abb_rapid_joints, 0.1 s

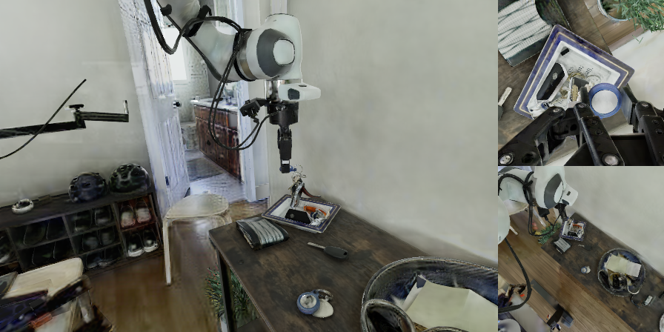R joints 1 34 19 -93 -14 125 54, 654 195 137, -2 -1 -100, 50 86 -1, 35. Camera 299 -362 370, 39 86 -33, 90 -44 -7
MoveAbsJ [1.0,34.0,18.6,-93.1,-13.8,125.1,54.2], vmax, fine, tool0;
g_MoveTo 35.2;

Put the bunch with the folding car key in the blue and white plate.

MoveAbsJ [-0.5,37.4,17.6,-93.4,-14.9,129.8,52.6], vmax, fine, tool0;
g_MoveTo 0.0;
